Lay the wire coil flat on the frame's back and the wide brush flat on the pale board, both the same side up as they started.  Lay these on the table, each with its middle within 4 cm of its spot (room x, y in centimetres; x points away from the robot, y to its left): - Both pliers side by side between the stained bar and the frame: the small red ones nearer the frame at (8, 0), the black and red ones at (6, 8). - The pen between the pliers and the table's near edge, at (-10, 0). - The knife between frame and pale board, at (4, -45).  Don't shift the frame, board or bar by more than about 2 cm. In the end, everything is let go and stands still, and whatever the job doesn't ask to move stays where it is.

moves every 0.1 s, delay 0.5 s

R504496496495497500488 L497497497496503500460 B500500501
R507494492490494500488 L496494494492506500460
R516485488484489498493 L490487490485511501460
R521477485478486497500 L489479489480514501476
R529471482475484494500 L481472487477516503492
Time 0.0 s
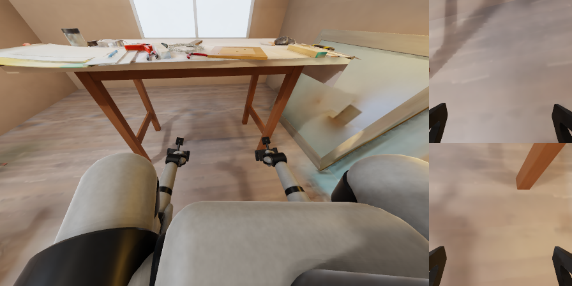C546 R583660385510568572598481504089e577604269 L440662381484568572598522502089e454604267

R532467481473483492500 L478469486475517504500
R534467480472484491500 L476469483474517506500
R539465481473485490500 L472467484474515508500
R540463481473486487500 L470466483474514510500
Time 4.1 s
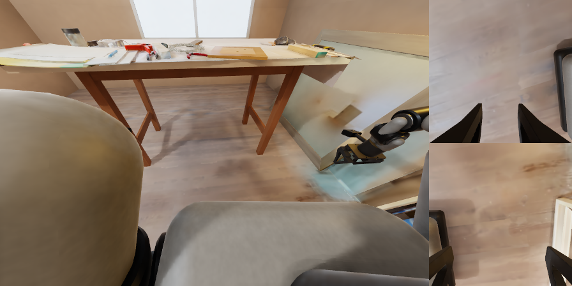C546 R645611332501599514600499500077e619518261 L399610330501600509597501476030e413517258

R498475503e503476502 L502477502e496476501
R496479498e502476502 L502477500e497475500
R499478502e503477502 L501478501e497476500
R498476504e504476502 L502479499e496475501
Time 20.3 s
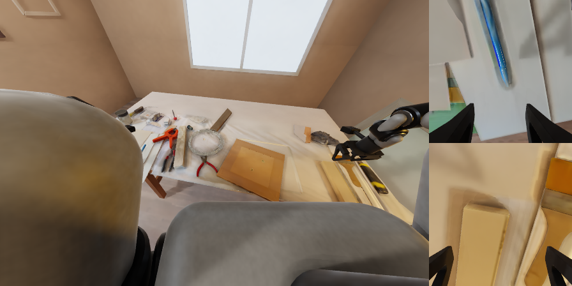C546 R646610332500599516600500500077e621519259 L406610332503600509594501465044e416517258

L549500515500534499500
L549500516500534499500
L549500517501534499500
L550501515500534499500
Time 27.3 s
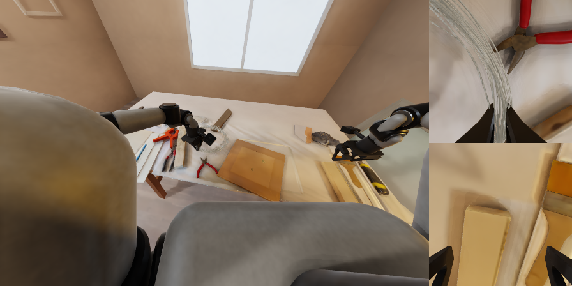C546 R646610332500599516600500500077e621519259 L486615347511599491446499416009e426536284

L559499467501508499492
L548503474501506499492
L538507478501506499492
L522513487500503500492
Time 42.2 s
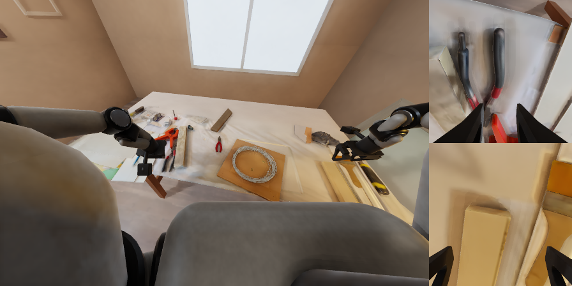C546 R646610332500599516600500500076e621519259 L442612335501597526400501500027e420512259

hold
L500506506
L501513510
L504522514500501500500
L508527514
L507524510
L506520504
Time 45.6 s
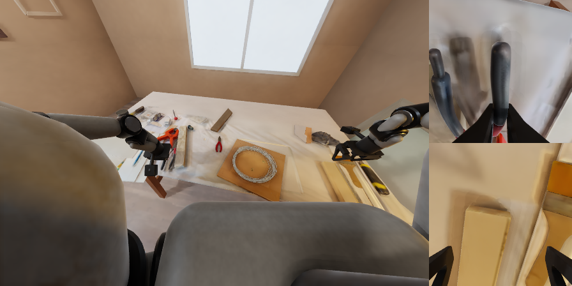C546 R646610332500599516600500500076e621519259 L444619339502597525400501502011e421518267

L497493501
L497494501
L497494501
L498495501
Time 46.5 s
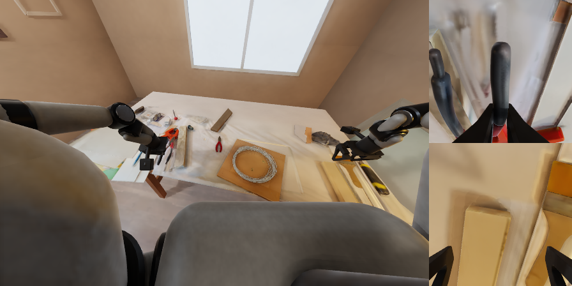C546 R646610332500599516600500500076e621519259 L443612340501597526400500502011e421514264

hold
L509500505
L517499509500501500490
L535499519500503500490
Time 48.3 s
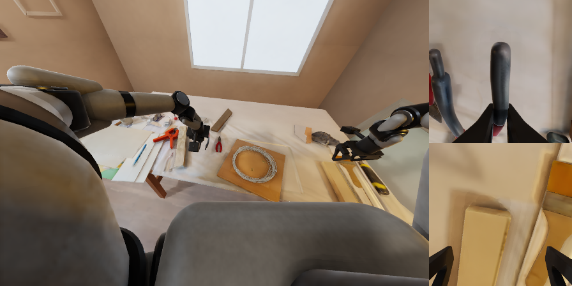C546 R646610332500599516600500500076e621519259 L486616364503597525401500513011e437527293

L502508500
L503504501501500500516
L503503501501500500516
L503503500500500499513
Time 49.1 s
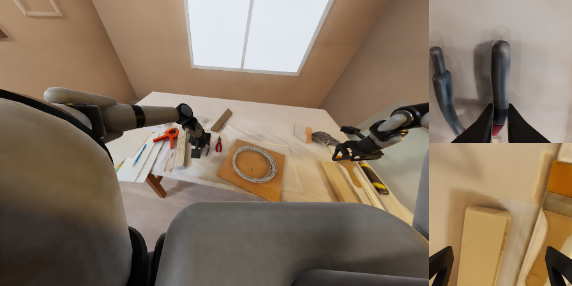C546 R646610332500599516600500500076e621519259 L486626364503597525401500512018e438534295

hold
hold
hold
hold
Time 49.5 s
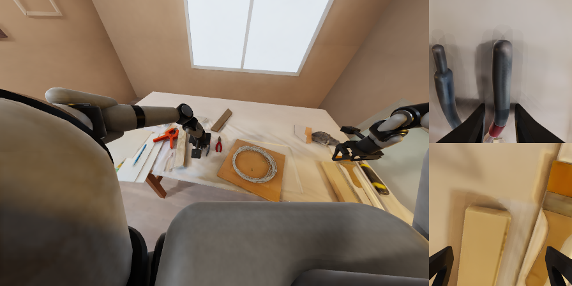C546 R646610332500599516600500500076e621519259 L487626364503597525401500512025e438534295

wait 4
L501491499
L501481499
L498467500
L492457501
L482464499
L474475496
L458489489500498501500
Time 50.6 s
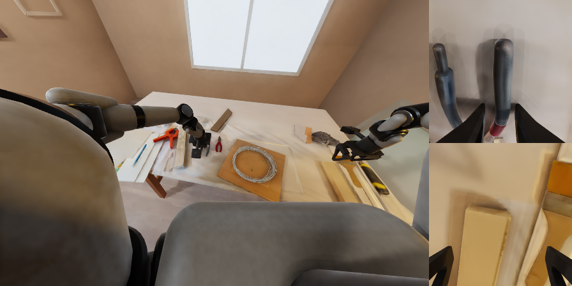C546 R646610332500599516600500500076e621519259 L487626364503597525401500513025e438534295

L448495486
L434498484499498501500
L428499480498497501500
L427499479499496501500
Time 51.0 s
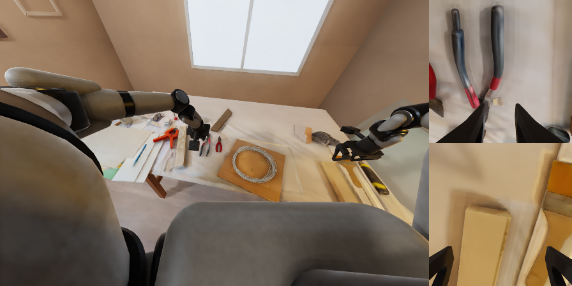C546 R646610332500599516600500500076e621519259 L486612364504597526401501513025e436526293

L428501477498497501500
L430502476498498501500
L429501478498497501500
L431500480499496500500
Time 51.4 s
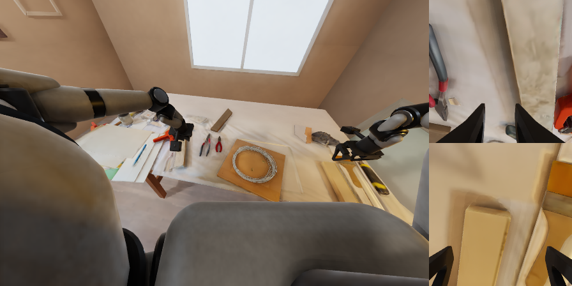C546 R646610332500599516600500500076e621519259 L464609360504596527401501510025e428521282

L435500481499496500500
L450498485
L462498489
L476498494e494504494
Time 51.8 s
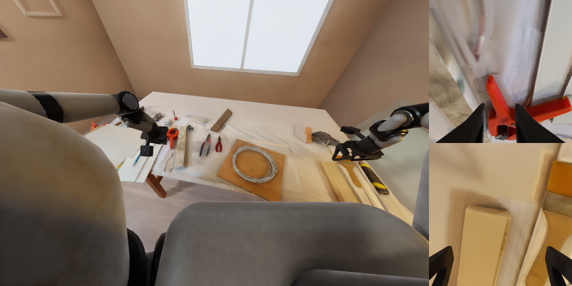C546 R646610332500599516600500500076e621519259 L437609353503596527400501508025e422518272

L484498496e495504495
L491501493
L496503491497498500500
L499501495
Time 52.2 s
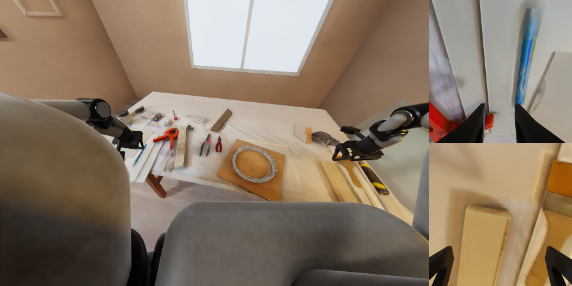C546 R646610332500599516600500500076e621519259 L413609346501597525400500504025e419518266

L499500496
L498500497
L498500497
L499500497
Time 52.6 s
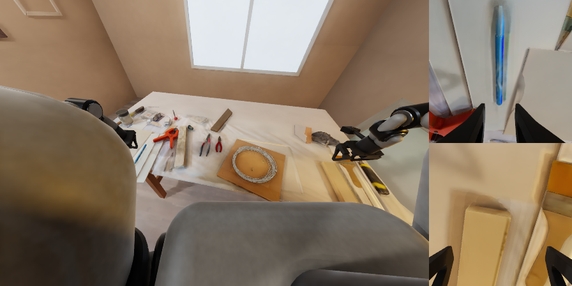C546 R646610332500599516600500500076e621519259 L408608347501596527400500504025e418519265

L499500498
hold
hold
hold
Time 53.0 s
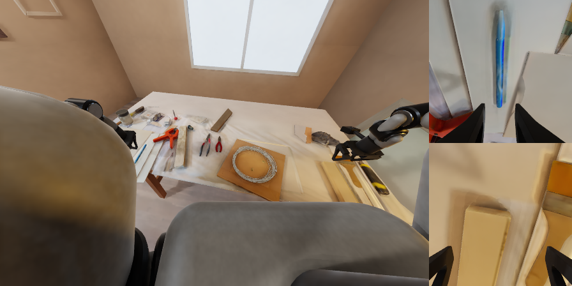C546 R646610332500599516600500500076e621519259 L408609346501596526400500504025e418519265

L500506504500501500500
L501514509
L504522512
L507524515502502498500
L504519512502502499500
L503516507
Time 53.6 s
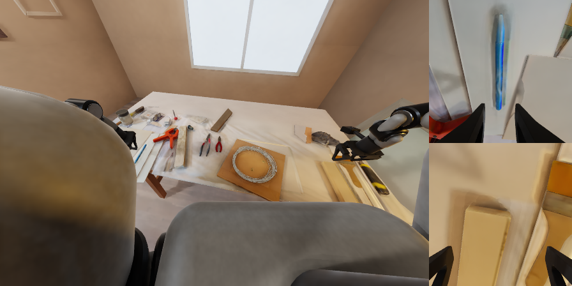C546 R646610332500599516600500500076e621519259 L407609345501597525400500503025e418520266

L504512505
L504509505
L503506504
L502505504
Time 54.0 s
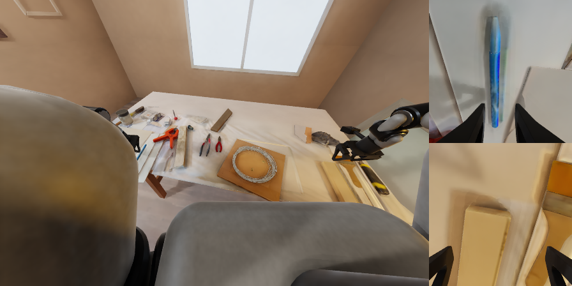C546 R646610332500599516600500500076e621519259 L407618348500597524400500503025e419525270

L503504504e497507499
L504505503e496507498
L503506498
L499504497
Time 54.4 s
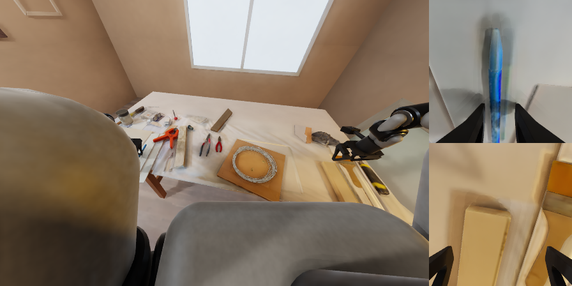C546 R646610332500599516600500500076e621519259 L407622348501597524400500504025e419527272

L499504497
L499504497
L500504497
L500503497
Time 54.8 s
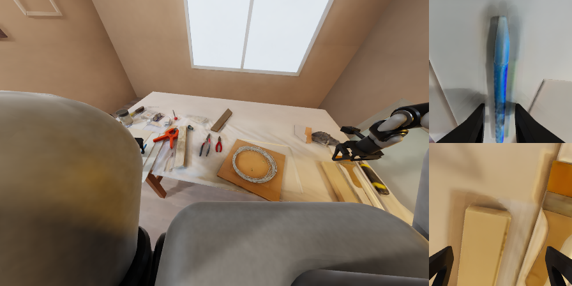C546 R646610332500599516600500500076e621519259 L408623351502596527400501504025e418529272

L500503497
L500503496
L500503497499500500475
L500503497499500500475
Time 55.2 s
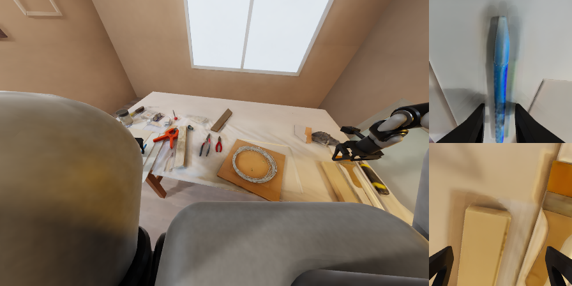C546 R646610332500599516600500500076e621519259 L408623351502596527400501504025e418530272

L501503498499500499489
L501502498499501499493
L503502498500501500493
L502502498500500500493
L501494499
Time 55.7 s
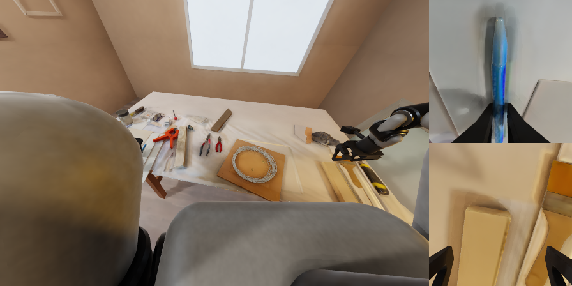C546 R646610332500599516600500500076e621519259 L407623350501596527400500504010e418530271

L502485499
L501475500
L499467505
L499468508
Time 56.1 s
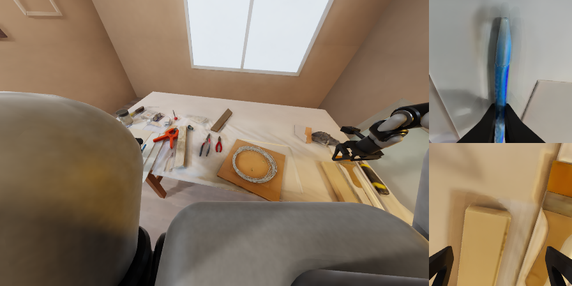C546 R646610332500599516600500500076e621519259 L407623350501596527400500505008e418530271

L501475507
L502484506
L502489506
L502491506
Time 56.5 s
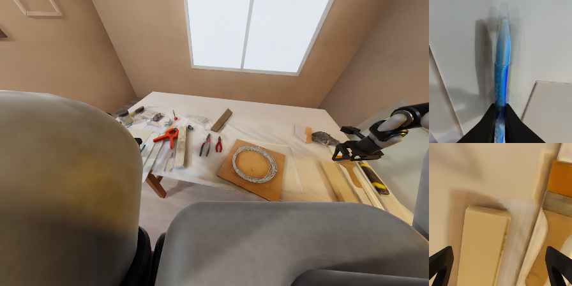C546 R646610332500599516600500500076e621519259 L408621348501597524400500505008e418528270

L503491506
L503492505
L502493505
L501495503
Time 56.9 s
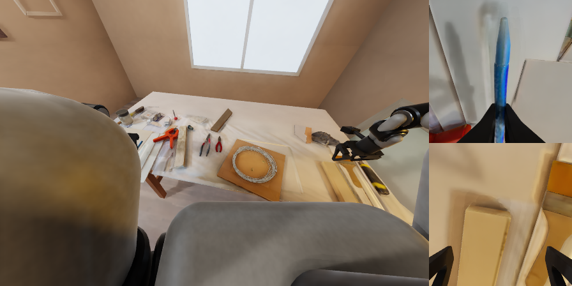C546 R646610332500599516600500500076e621519259 L407614348500597524400499505008e418525269

L501496502
L500497502
L500498501
hold
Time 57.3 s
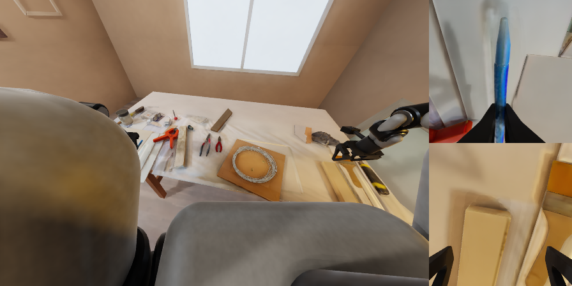C546 R646610332500599516600500500076e621519259 L407613349501597525400499505007e418524269

hold
L511499498500503500494
L521499496500506500494
L539500491500510500494
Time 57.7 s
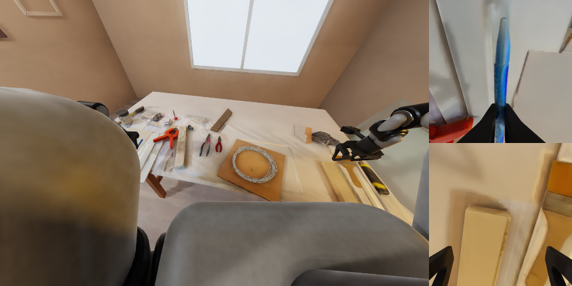C546 R646610332500599516600500500076e621519259 L407613350501597526400500505007e418524269

L549503487499513501494
L560501485500516501494
L564499486501517501494
L566500485501517501494
L566501485500517501494
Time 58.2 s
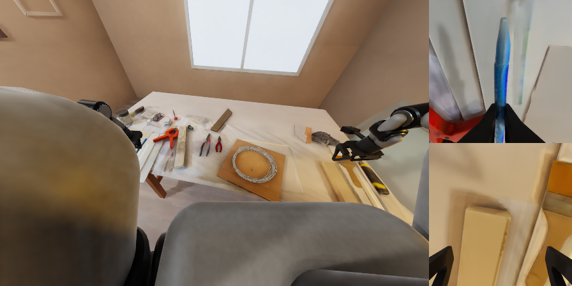C546 R646610332500599516600500500076e621519259 L415611349504596526401501511007e418523268

L569501485500518501494
L571501484500518501494
L570502483500518501494
L569502483500518501494e508518525
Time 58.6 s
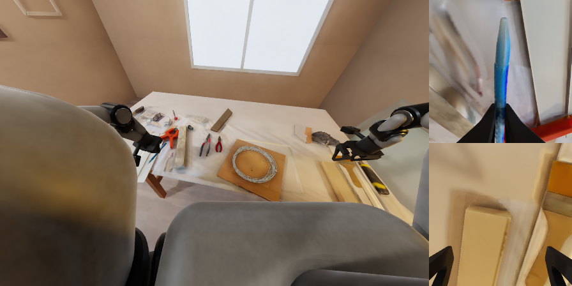C546 R646610332500599516600500500076e621519259 L440612342510597524406501534007e418520266

L560503485499516501494e509520526
L551506488499513500494
L534517492500509500494
L524525493500506500494
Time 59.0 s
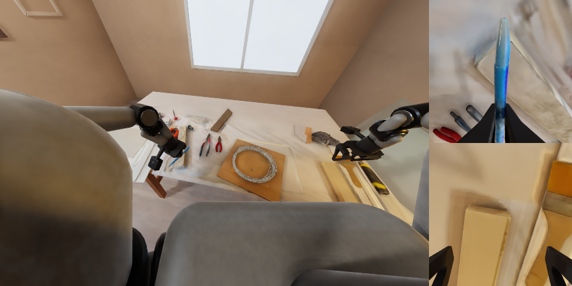C546 R646610332500599516600500500076e621519259 L468611337515596522417501556007e420521270

L511530494499503501494
L504528498
L501520501
L501516498
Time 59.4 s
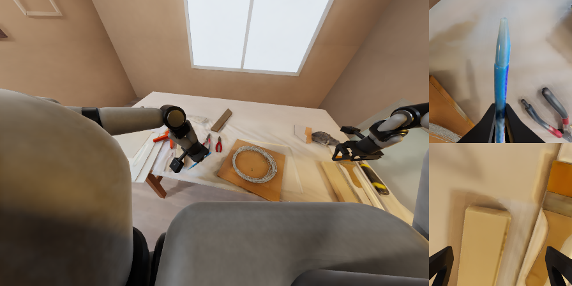C546 R646610332500599516600500500076e621519259 L489612332519597518429501570007e423527278

L501512499
L501510499
L501507499501501500520
L501504499501501500520
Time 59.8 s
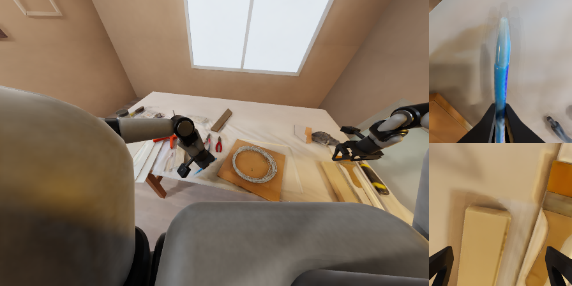C546 R646610332500599516600500500076e621519259 L495621330520597516433502574007e425534283

L501503498500500500515
L501503497
L501503497
L501502498
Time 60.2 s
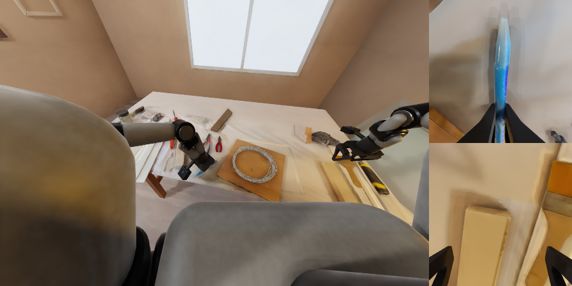C546 R646610332500599516600500500076e621519259 L495625330520597516433501574009e426537283

hold
hold
hold
hold
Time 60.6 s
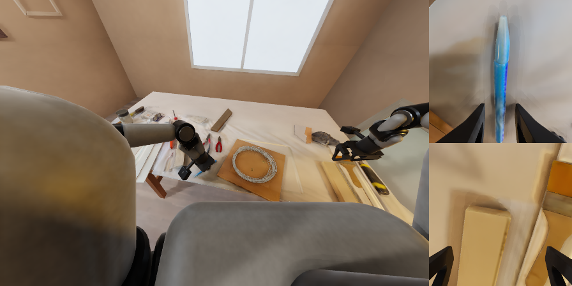C546 R646610332500599516600500500076e621519259 L495625330520597517433501574025e426537283

hold
R507499502501504499500 L500491500
R515500503502507498500 L501481500
R528500505505511497500 L499467501
R533502508506514496500 L494460502501499502500
R530502507505513496500 L484463503502493502540
R522502507504510497500 L477470500502489502540
R515502506503507498500 L463478495501482502540
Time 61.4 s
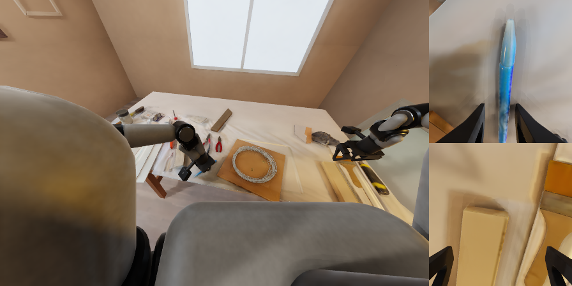C546 R648609332502599516600499497076e621519259 L496625329521597516433502574025e425536283

R512501505503505498500 L456481493502477501531
R505500503502503499500 L446485489501473501519
R501500502 L444485486500471501506
R500500502 L453486490501476502500
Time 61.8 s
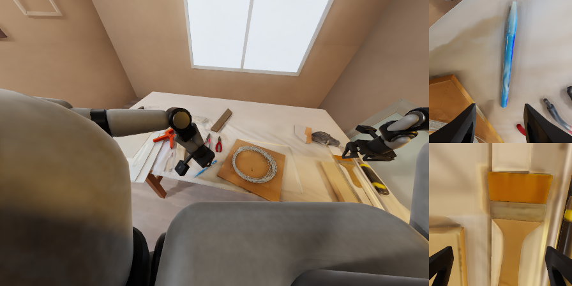C546 R661609333511597522598494479076e621521261 L493612328520597516429502571050e424527278

R500500502 L464488492501482502500
R500500502 L478492495501488501500
L484494496500492500500
L491496499500496500500
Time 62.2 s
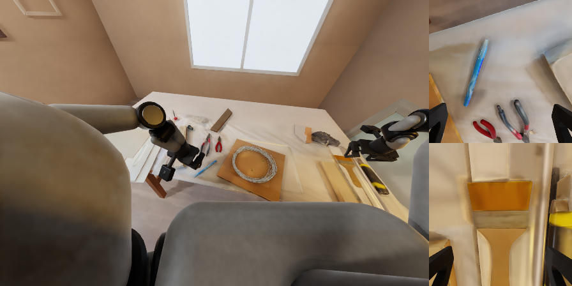C546 R665610334514596523596493473076e621523262 L476605324513597522410503544089e419517263

L496497499
L499498500
L499498500
L500498500
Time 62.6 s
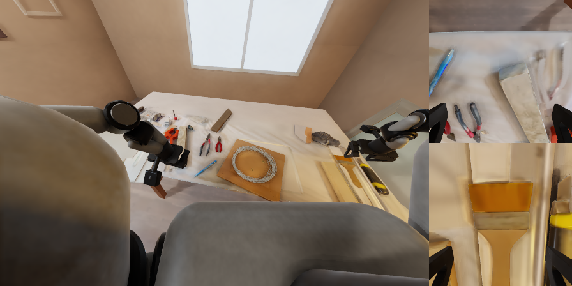C546 R664610335514596524596493472076e621523262 L464602321507597525403501523089e418510251

L500498500
hold
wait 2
R503509504
R505519507
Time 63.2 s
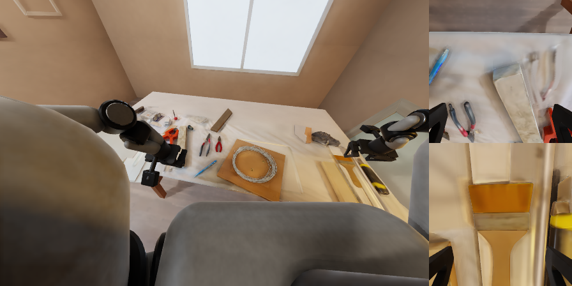C546 R664610335514596524596493472076e621523262 L462601321506597525402501520089e418510249

R502526506
R500528505
R499521503
R498516501
R499511500
R499509499
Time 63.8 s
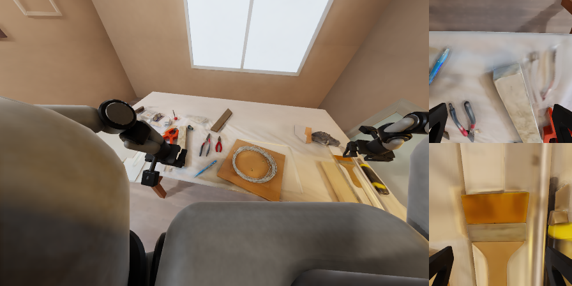C546 R667614337515596524595493471076e621526265 L462601321506597525402501520089e418510249

R498506500
R498505499
R498505499
R498504498
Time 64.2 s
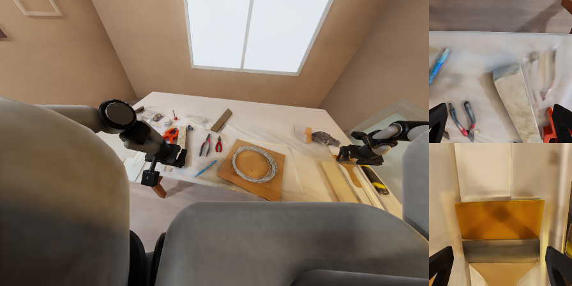C546 R667622338514596524596493472076e621532268 L462601321506597525402501520089e418510249

R498503498
R498503499
R498503499
R497503499
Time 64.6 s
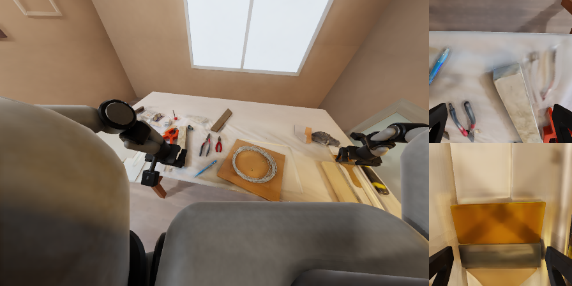C546 R667623338515596525596493471076e621533268 L462601321506597525402501520089e418510249

R497502499
R497502499
R499502499
R499502499
R498502500
R498502499500500501460
R497502499500500501460
R497502499499500501460
R498502499499501501460
R496502499500500501460
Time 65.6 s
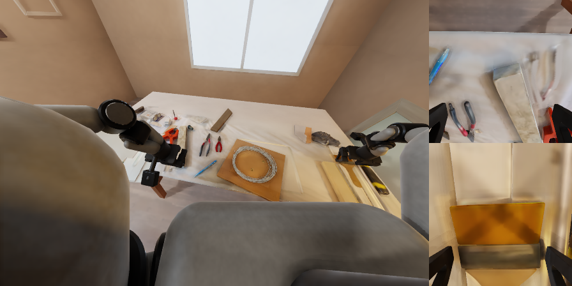C546 R667624339515596525596493472076e621533268 L462601321506597525402501520089e418510249

R496492500
R498483498
R500472499
R501465501
